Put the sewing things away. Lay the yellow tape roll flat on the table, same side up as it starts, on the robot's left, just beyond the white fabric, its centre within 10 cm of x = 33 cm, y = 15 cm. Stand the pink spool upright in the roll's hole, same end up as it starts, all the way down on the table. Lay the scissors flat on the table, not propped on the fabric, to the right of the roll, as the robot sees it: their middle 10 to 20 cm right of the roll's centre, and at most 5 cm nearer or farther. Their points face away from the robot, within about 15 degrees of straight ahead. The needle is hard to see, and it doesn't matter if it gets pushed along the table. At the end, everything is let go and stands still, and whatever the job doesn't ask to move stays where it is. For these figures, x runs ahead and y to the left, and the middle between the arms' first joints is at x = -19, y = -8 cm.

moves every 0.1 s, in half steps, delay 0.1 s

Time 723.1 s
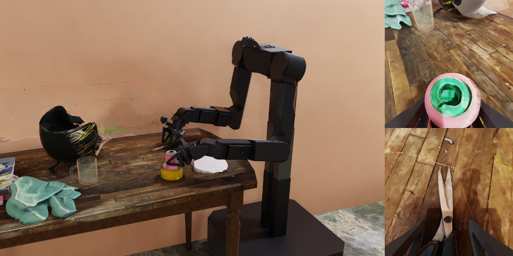C520 R465694719448577463442500581058e549677785 L473681641411544515517500599048e592668641

R504530500 L506512507
R504532500 L506512507
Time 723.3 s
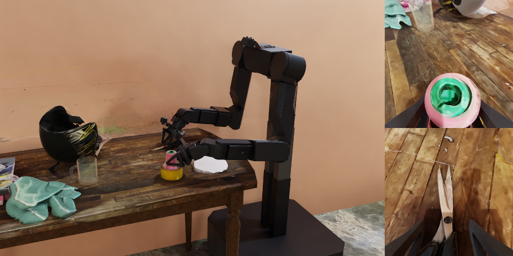C520 R465695719448577463442500581058e550677785 L473681641411543515517500599048e592668641

R506526500504498495460 L506512507503500499540
R506522500504498495460 L506512507503500499540
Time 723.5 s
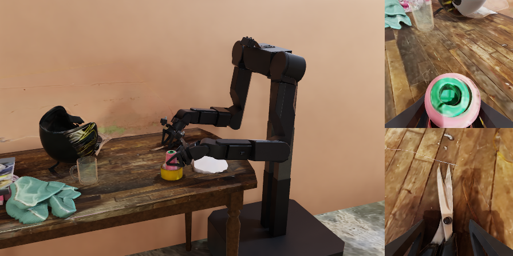C520 R465697719449578463442500581044e550677785 L473681641411543515517500599051e592668641

R504516500501500496460 L506512507501500498540
R504516500501500496471 L503506503501500498528
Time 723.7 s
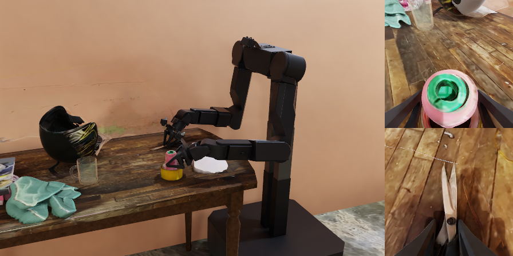C520 R465697719449578463442500581029e550677785 L474682641412544515517500599087e593669641

R505516498501498496471 L499502504502500501513
R505516498501498496471 L499500504502500501506
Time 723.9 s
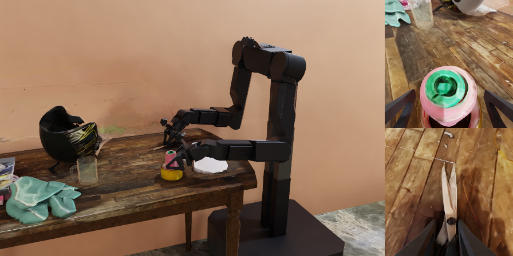C520 R465697719449578463442500581029e550677785 L474682641411544515517500599098e593669641

R504516500
R504516501
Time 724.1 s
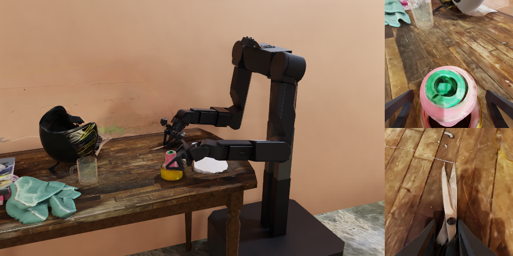C520 R465697719449578463441500581029e550677785 L474682641411544515517499599098e593669641

R504516501
R502488501 L520488497
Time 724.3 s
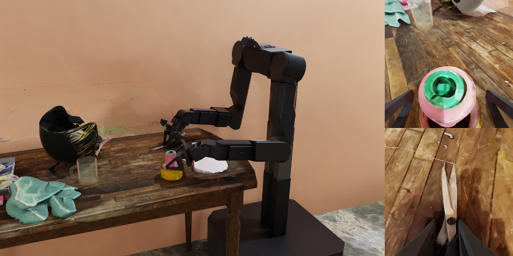C520 R464697719449577463441500581029e550677785 L474682642411544515517499599098e593669641

R502462501 L541476494
R496438482 L562452487
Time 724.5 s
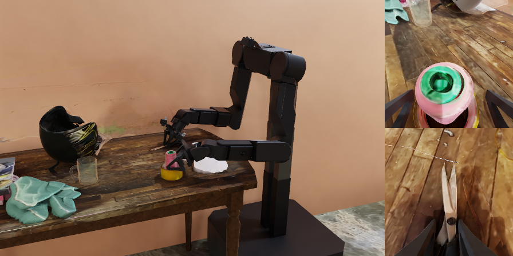C520 R466697720452581466441500581029e549677785 L477683643413545517517496598098e596669642

R486416458495500507490 L572436473494500504500
R477418440492500510490 L567430469493500506500
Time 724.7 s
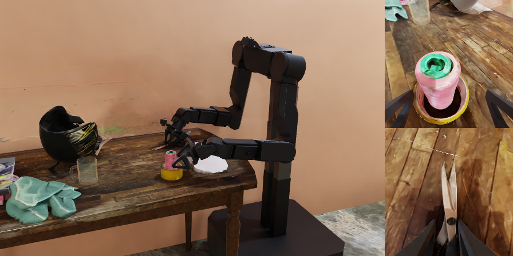C520 R465695721454583469443499582029e547676783 L484678642413546517517496598098e602669641

R481426425490496511490 L558434477493500506500
R492452448493496508490e470492478 L546446485494500504500
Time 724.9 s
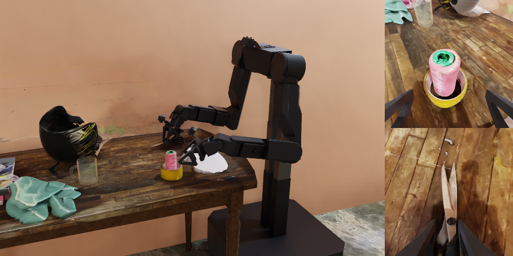C520 R464689715452581466442500582029e545676780 L490673640412545517517497598098e607669640

R495470473496498505490e477494500 L539454487
R497478486498496506490 L522468487
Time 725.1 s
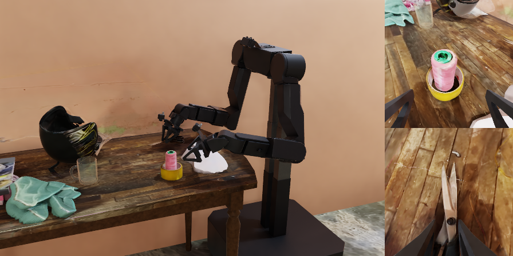C520 R464688712451580466442500582029e543676779 L494670640412545517518497598098e610668640

R493478491496498505490 L510478489
R494478487496498505490 L505486491
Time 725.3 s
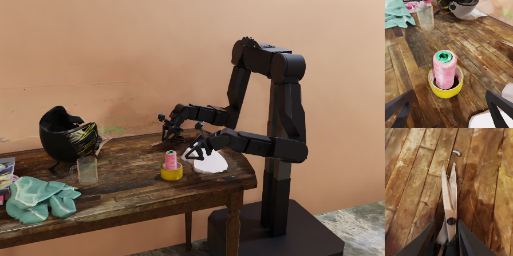C520 R464688713451581466442500582029e543675779 L494669639412545517518498598098e611668639

R496478488496498505490 L505488491
R495480490 L503490491
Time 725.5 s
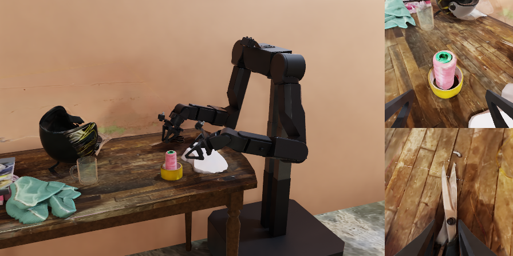C520 R463687712451580466442500581029e542675779 L494669639412544517518498598098e611668639

R498486493 L503490491
R500488494 L503490492
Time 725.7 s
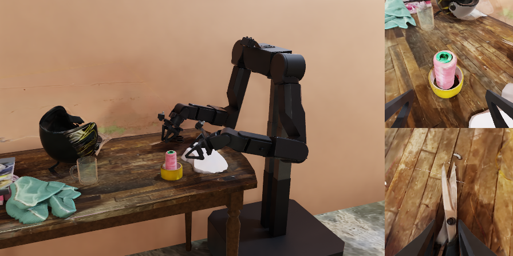C520 R463687712451580465442500581029e542675779 L495668639412545516518498598098e611668639

R500490496 L501494498
R499490497
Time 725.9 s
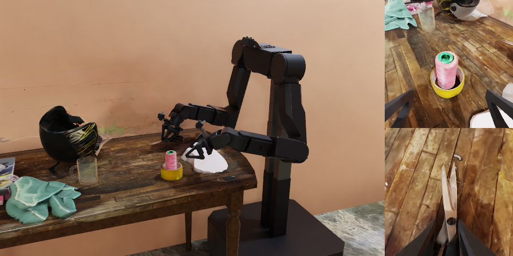C520 R463686712450579465442500581029e542675779 L495668638412544516518499598098e611668639

R499494497
hold
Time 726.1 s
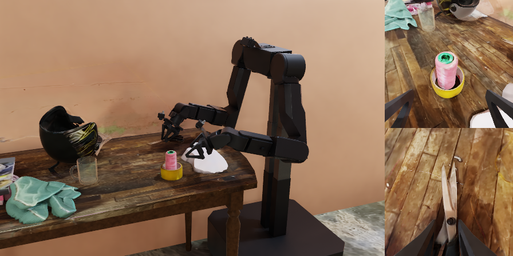C520 R463686712450579465442500581029e542675779 L495668638412544516518499598098e611668639

hold
hold
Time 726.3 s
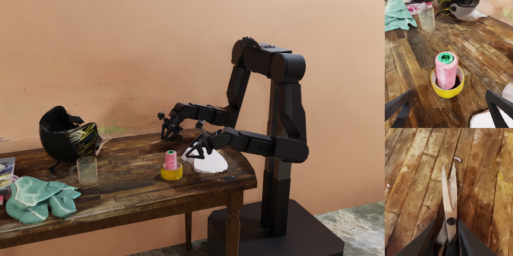C520 R463686712450579465442500581029e542675779 L495668638412544516517499598098e611668639

R498500489e493498495
R492502459495504496490e476492478
R486508418494506493490e455484455
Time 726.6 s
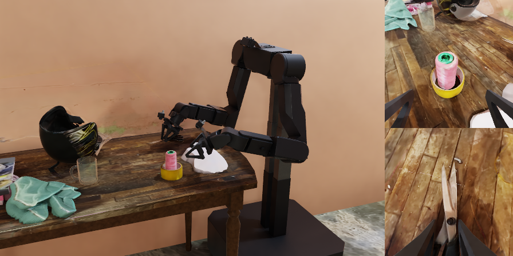C520 R462684709449578464444501583029e539674777 L495668638412544516517499598098e611668639

R485518384495508490490e438474432
R493526369500508489490e432464419
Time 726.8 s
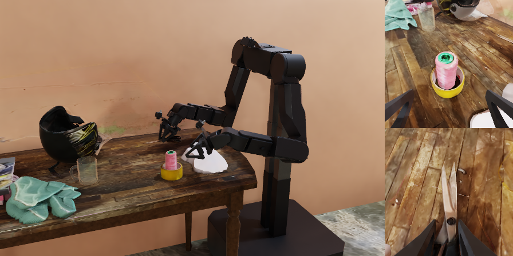C520 R459683699448577463448506585029e534672772 L495668638412544516517499598098e611668639

R492526378505510491490e431456417
R489524398510514495490e434450420
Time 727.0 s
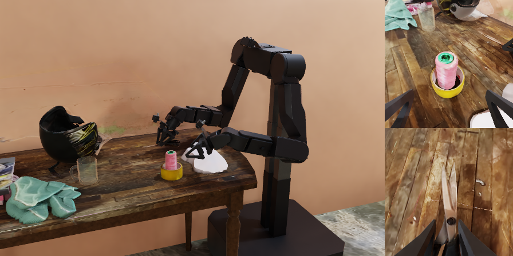C520 R458684686448578465452507587029e526668764 L495668638412544516517499598098e611668639

R487520420515514501490e443450428
R490518445514510503490e459458442
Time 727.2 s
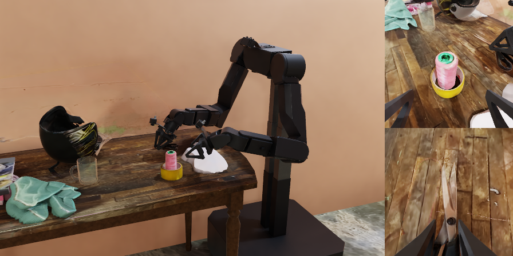C520 R456683678445578470457504590029e521663757 L495668638412544516517499598098e611668639

R496520471511506500490e479474465
R500520494509504499490e493490485
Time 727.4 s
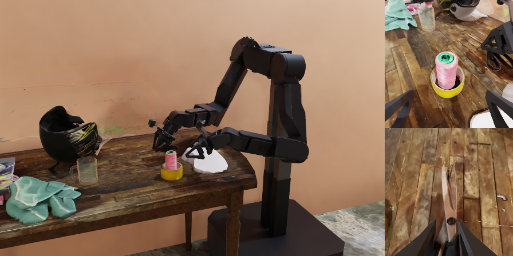C520 R455683674443578474459501591029e518660753 L495668638412544516517499598098e611668639

R502520501505502498490
R503516499
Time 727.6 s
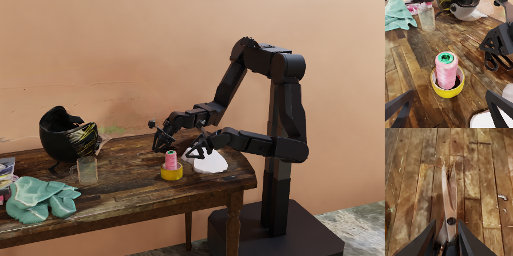C520 R455684674443578475460500592029e517659753 L495668638412544516517499598098e611668639

R502514501
R502514501
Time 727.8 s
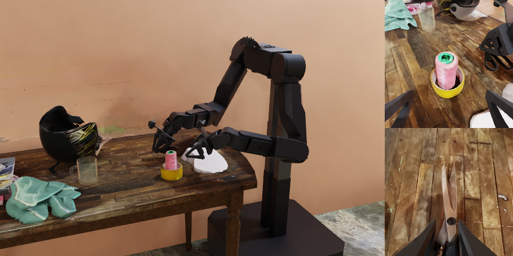C520 R455684674443578475460500592029e517659753 L495668638412544516517499598098e611668639

R502512501
R502508501
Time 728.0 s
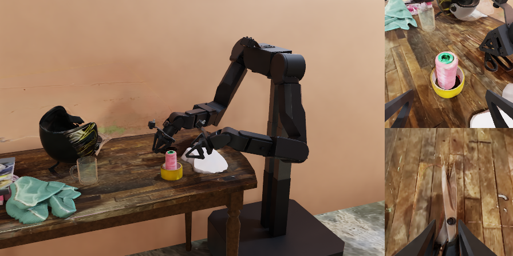C520 R455685675443578476460500592029e517659753 L495668638412544516517499598098e611668639

R503504499
hold
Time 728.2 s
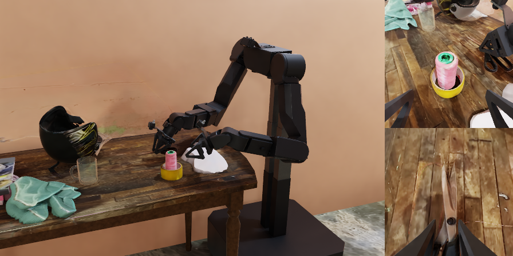C520 R455685674443579476460500592029e517659752 L495668638412544516517499598098e611668639

hold
hold
